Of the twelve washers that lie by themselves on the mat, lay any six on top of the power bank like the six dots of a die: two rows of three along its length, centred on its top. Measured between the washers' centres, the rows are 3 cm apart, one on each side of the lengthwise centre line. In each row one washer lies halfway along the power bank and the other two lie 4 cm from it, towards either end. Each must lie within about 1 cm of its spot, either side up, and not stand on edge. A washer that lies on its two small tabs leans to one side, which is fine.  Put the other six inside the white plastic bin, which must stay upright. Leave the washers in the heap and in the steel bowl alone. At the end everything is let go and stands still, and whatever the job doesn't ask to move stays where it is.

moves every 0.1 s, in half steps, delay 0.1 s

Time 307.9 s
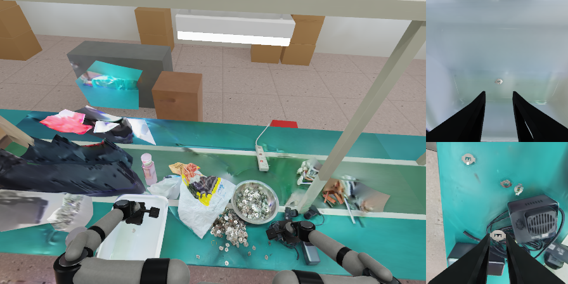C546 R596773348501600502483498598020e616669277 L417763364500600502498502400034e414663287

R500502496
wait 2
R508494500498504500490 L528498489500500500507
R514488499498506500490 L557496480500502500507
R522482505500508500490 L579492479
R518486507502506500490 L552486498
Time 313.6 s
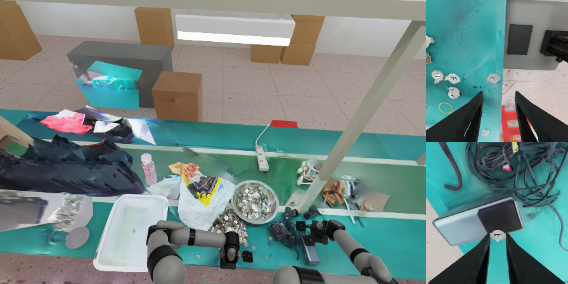C546 R634777348500600498530502596020e618673278 L524786324499600499496499400040e456709325

R502496512 L508496506
R500498508 L508496506
R500500506 L508496506
R502500504 L506498504
R502498502 L504498504
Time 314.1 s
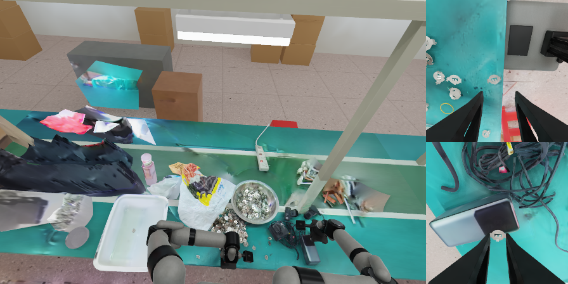C546 R634777349500600500529500596020e618674278 L525786324499600499496499400040e456708325

hold
hold
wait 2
R504516500 L500526506500496500500
R508532502 L498552510500490500500
R504534500 L496548502498492500500
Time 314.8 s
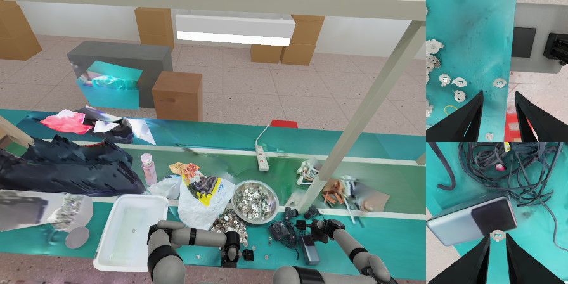C546 R635778350501600500530499595020e618674278 L526789327500600502498502400040e457709325

R494526498 L498532488
R494510502500498502514 L502512492498500500469
R498502502500500500511 L500504496498500502469
R500500502500500500508 L500502494498500500481
L498502496498500500490
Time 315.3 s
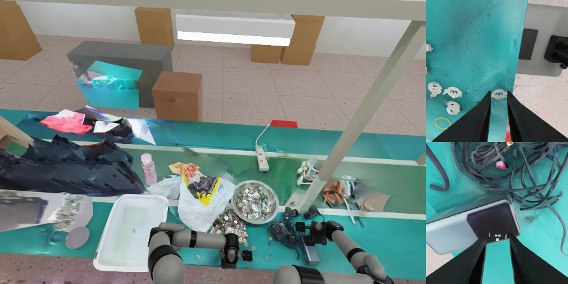C546 R635782350501600500529500596029e618677280 L526794327501600501500501400020e457711324

L496502496498500502490
L496502494498500502490
R498476500 L496466496
R500450500 L498430498
R474434499 L484408505
R464428491 L456412514
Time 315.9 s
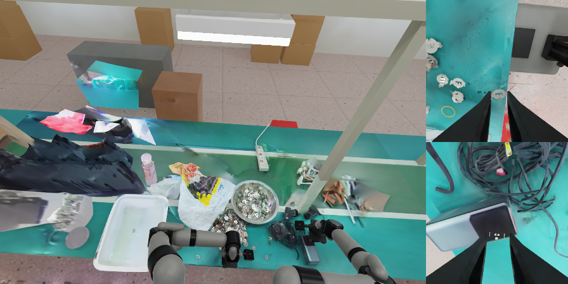C546 R633777351501600500528499596029e618675279 L526785326501600500500500400020e455709324

R433434487 L425416523e436386506
R421436487 L417412527e432350499
R454458492 L445442524
R488482494 L478478513
R508500490
